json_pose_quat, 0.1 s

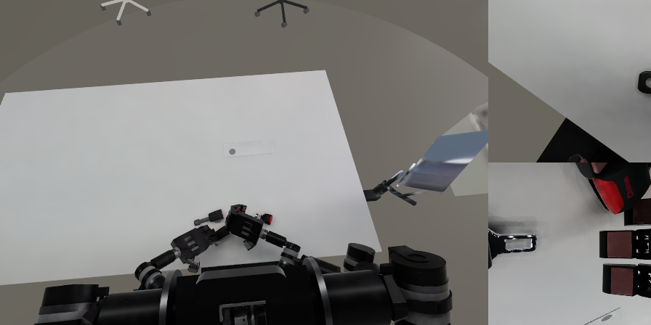R 361 1 25, -8 64 -76, 96 27 13, 36, tips -27 91 161, -19 147 173, -39 146 130, -37 166 105. L 194 223 78, -53 -58 -62, -74 -3 67, 117, tips -34 -92 163, 53 -218 212, 52 -239 181, 47 -262 153. Camera 50 -15 1438, 42 -2 -91, -8 -100 -2
{"right": {"position": [0.361, 0.001, 0.025], "rotation": [0.235, -0.551, -0.760, -0.253], "gripper": 0.036, "thumb": [-0.027, 0.091, 0.161], "index": [-0.019, 0.147, 0.173], "middle": [-0.039, 0.146, 0.130], "ring": [-0.037, 0.166, 0.105]}, "left": {"position": [0.194, 0.223, 0.078], "rotation": [0.437, 0.715, -0.545, -0.041], "gripper": 0.117, "thumb": [-0.034, -0.092, 0.163], "index": [0.053, -0.218, 0.212], "middle": [0.052, -0.239, 0.181], "ring": [0.047, -0.262, 0.153]}}

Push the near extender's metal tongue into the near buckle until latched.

{"right": {"position": [0.352, 0.016, 0.025], "rotation": [0.236, -0.550, -0.760, -0.253], "gripper": 0.035}, "left": {"index": [0.054, -0.218, 0.212]}}
